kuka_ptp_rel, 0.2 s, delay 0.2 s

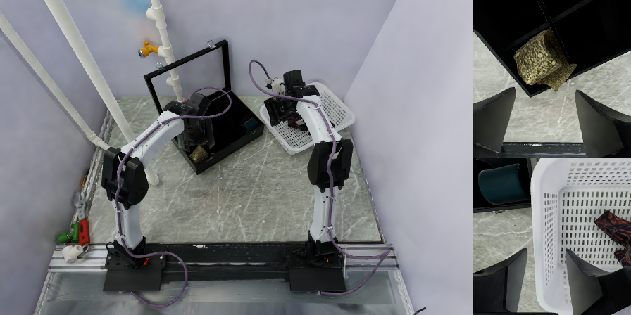R joints 9 124 117 -54 -12 -18, 497 -202 147, 44 28 -86, 51 -86 -2, 50. L joints -28 114 103 -61 -7 -34, 379 104 135, 33 -4 -94, 11 -99 8, 76. Camera -156 -20 969, 50 -2 -86, -1 -100 2

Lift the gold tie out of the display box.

R: PTP_REL {A1 0.04, A2 -0.18, A3 -0.38, A4 0.27, A5 0.23, A6 0.08}
L: PTP_REL {A1 0.09, A2 2.97, A3 3.80, A4 -3.45, A5 -0.30, A6 -4.45}
L: GRIP(76.3)
